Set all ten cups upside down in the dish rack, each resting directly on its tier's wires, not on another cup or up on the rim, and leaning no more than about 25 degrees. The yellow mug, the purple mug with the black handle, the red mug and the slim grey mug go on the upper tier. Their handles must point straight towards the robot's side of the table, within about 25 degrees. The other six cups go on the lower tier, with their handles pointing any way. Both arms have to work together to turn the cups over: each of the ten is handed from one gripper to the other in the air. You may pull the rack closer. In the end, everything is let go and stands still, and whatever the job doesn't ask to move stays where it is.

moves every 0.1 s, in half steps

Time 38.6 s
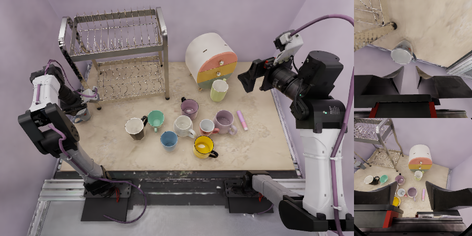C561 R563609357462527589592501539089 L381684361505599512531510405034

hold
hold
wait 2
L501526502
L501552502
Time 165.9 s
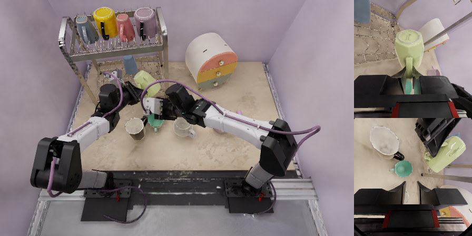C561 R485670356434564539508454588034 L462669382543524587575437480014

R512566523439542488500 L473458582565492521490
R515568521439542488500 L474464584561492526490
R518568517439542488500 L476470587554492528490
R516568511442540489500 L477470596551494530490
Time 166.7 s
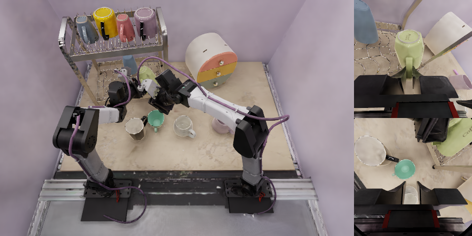C561 R483677363446578531535487593034 L460681399540519590586458470014

R516556504455528492500 L477458601537496526490
R519558500454530490500 L477460601536498528490
R516556500455528492500 L478458602533498527490
R518558498455530492500 L476462603528498530490
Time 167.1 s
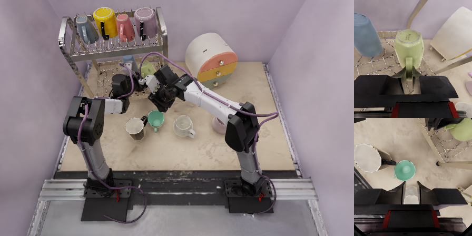C561 R482681366450583525547502588034 L459685414539519590590471467014

R520558497455530492500 L475466597524498532490
R518554496457528491500 L476466592522500531490
R517548494463522492500 L477464573520498525490
R518544491465518493500 L476462561518498522490
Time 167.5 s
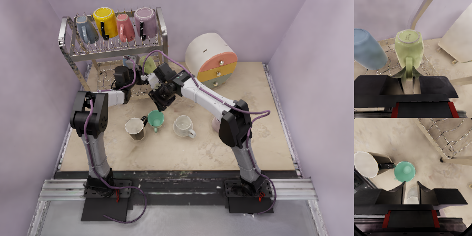C561 R482684367452586519556513582034 L457686425538522590592483465014

R519544489467516492500 L478458556517498520490
R518542491470516493500 L477452558519496519490
R517542494471516492500 L478448556520496518490
R519542493473514491500 L475454548519496516490
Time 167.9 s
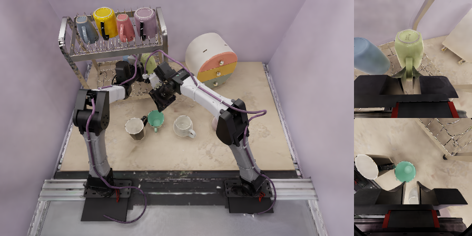C561 R482686368453587516561519577034 L457686430538526589593490464014

R519540493476512491500 L476456545518494515490
R519538493477510493500 L475454543519494512490
R519538493479510492500 L476450545521494511490
R517538494479510492500 L478450544521494511490
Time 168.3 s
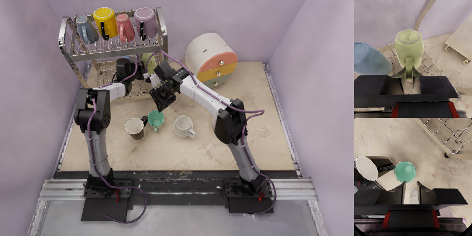C561 R482686368454588514563522574034 L456687433537528589593494463014

R517536494480510494500 L477450540520494509490
R518536491481508493500 L479452534519494507490
R519534493483506492500 L480452529520494506490
R519534493483506492500 L479452527521494504490
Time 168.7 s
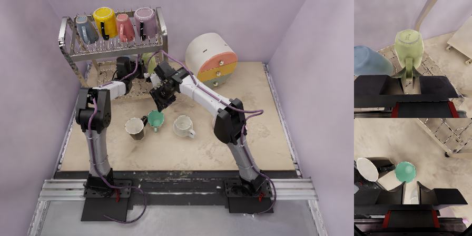C561 R482687368454588513565523573034 L456687434536529588593496463014

R519534493484504493500 L479452527521494504490
R517530494486504492500 L479452527521494504490
R512520493490502495500 L482452525520494502490
R505510492495500496500 L487454522519496500490
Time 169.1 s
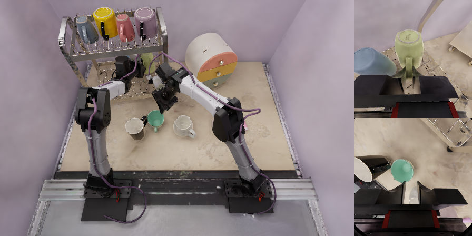C561 R485691367458590508567525569034 L454685436534528590594498465014

R498500497 L496460516516498500490
R496494500 L502468511513500499490
R496492500 L506480506509500499490
R496496500 L505490501
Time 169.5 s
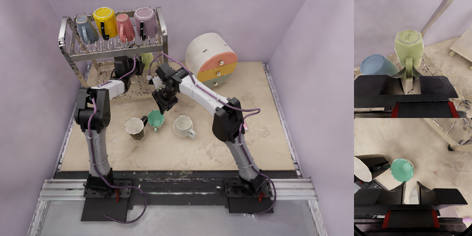C561 R485691367458591507567526569034 L453681438533522592594500466014

R496496500 L504498500
R496496500 L505502497
R498496501 L505504497
L505504497
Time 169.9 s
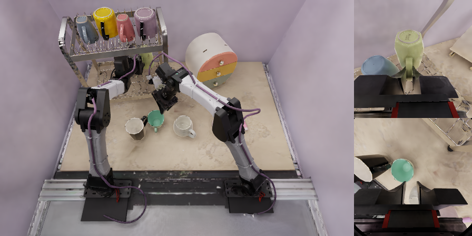C561 R485691367458590508567526569034 L453680438533521592594500466014

L502504496
L501504497
L501504497
L501504497
L501504497
L501504497
R488522507501490502500 L499516498
R478546514501478502500 L499528498
R472564512501478502500 L496536498
R472580508500484500500 L496546498
R483564499497490499500 L498552497499500498490
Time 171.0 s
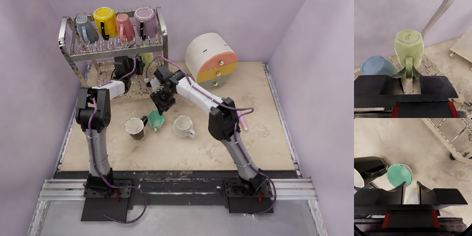C561 R482698370457590506562525574034 L453681439533520592594501466014

R484544496498494501500 L499556494
R486532492498494501500 L499552494
R491530489497494499500 L499544494
R494530487496496498500 L500532496
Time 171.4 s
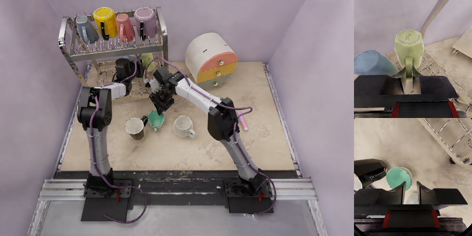C561 R481699371455589507561525575034 L453686439533520592594501466014

R496530486495496496500 L499526494
R499528487495496496500 L499524494
R499528487495496496500 L499526494
R500526488495496496466 L500526493497500499529
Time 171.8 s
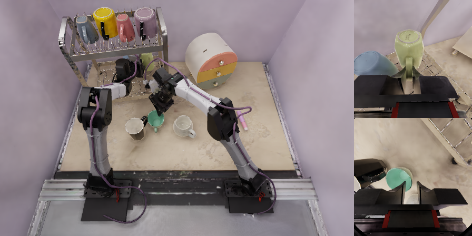C561 R480701370456590506561525575027 L453686439533519592594501466015

R500520493496498498466 L499528491496500500529
R500510496497498499479 L498528492495500499526
R502504496497500499495 L499546487486500499500
R502504496497500499495 L499554487482500502500
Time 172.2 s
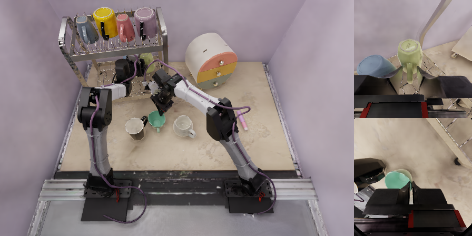C561 R480702369456590505560525576006 L453683439533513593594502466042

R502504496497500499494 L500548488482500502500
R503504498 L499542491484500500500
R502488496 L493530476487500501500
R503472498 L488516461491500501500
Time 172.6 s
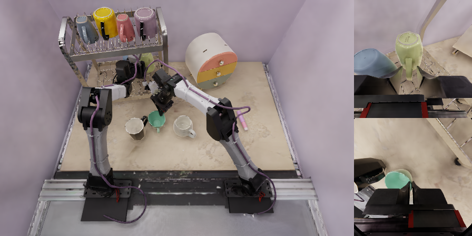C561 R480702369456590504560526576006 L453689437533520592594501466042

R518446496500502504495 L480492444
R534422498504504510494 L475448440
R547396500508504516494 L473394444515500498500
R543392502510504517494 L478394460517502497500
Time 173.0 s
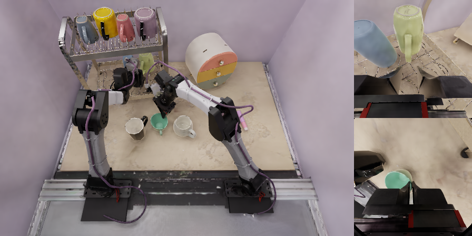C561 R485702365458591500560528575006 L449693426532527591594499467042

R532362513518508526494 L485404456513502487500
R519342519525510534494 L489422448507502477500
R506358517523508530494 L493440455505502478500
R503352517524508532494 L495430456508502474500
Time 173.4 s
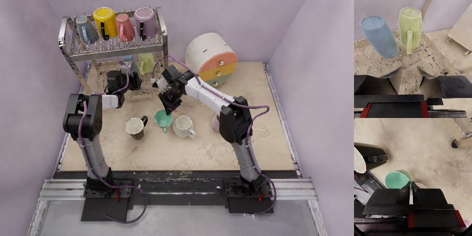C561 R489691365452588505560529575006 L447690418533527590594491468042

R501356521526512535494 L496418451508502467500
R506356517526516538494 L496416428504504460500
R505360520525518537494 L496412437507502461500
R491358531531520542494 L502404438508504460500
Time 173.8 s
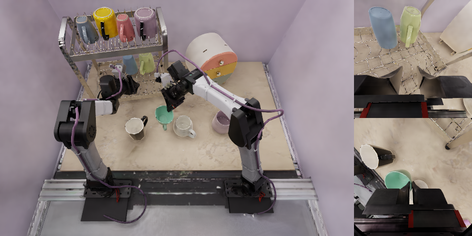C561 R491682365445583512560530574006 L444687408536526589592475470042

R480364536533522546494 L507408435506506459500
R482384532528520542494 L508422441504506465500
R475386539528522546494 L508418436503506463500
R467384546534522552494 L512416432502508461500
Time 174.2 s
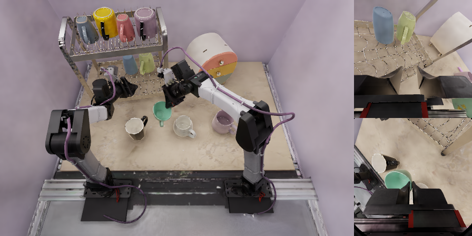C561 R489677366437575521562532572006 L445680398541523589586459471042

R470388544532522548494 L512426439502508466500
R466382549535522554494 L513422436501508464500
R459372556538522559494 L515424432499510463500
R463376551536520555494 L514436438497510469500
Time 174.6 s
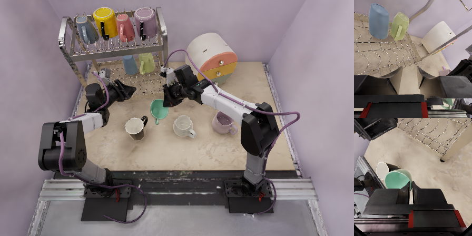C561 R486677369430565530563536569006 L445673388545518587578444471042

R463372551536520560494 L516432434496510467500
R461366552537520564494 L520434429494512466500
R467364546535518558494 L519448435491510470500
R476362541532514548494 L513460457495508480506
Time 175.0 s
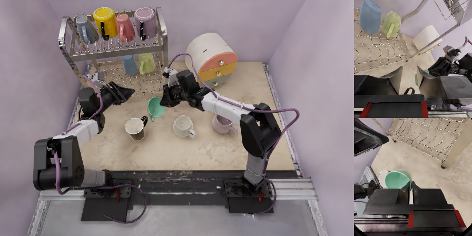C561 R482678372424552538562541567006 L447665379550513586568433470043

R481360535531512540494 L510474478497506488506
R483360534531512547494 L511474465493506481505
R485366530532514556494 L515460444491508473500
R487368529529514555494 L516454441492508472500
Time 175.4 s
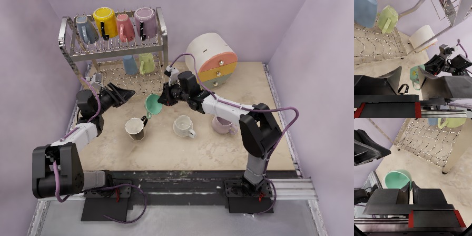C561 R480676373420543543560545566006 L448663374553512584561426472048

R487354529530512561494 L521436435493510469500
R487346529531510554494 L517454455495510477500
R492350526531508547494 L512476469492508484500
R496350524529508551494 L514472461489508478500
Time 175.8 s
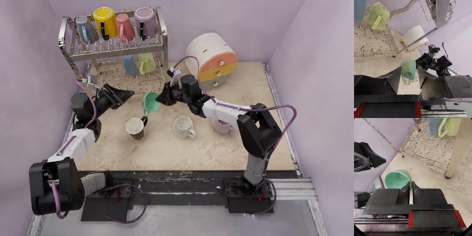C561 R478673375417531546555550567006 L451657368557508582552420471048

R501358521527508549494 L514474461490508480500
R505352516525508557494 L522456444488510472500
R508342514527506563494 L528440434488512465500
R509346515525506557494 L523454449488512472500
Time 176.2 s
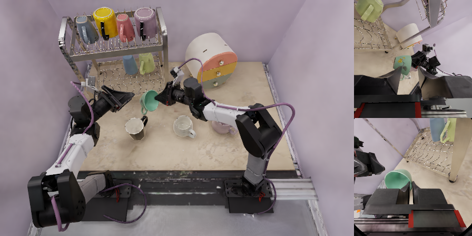C561 R478670374414518548549556567006 L453651361560504580541413474048

R509354515526506547494 L516472465490508480500
R508362514525504541494 L511486479491506485500
R516356504524502551494 L519472462485510476500
R525348494521498562494 L534448440482514467500
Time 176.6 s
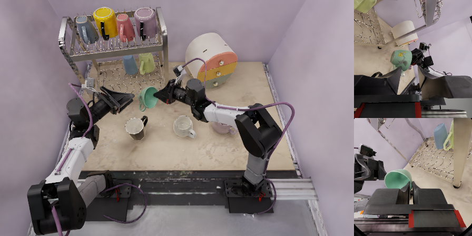C561 R477664374412507548542560568006 L455649358563503578531408478048

R525356499521500557494 L529448445488514472500
R530342488521496562494 L538440439485516467500
R524354493522498552494 L530468461484512474500
R532350480521494557494 L539460453478516469500
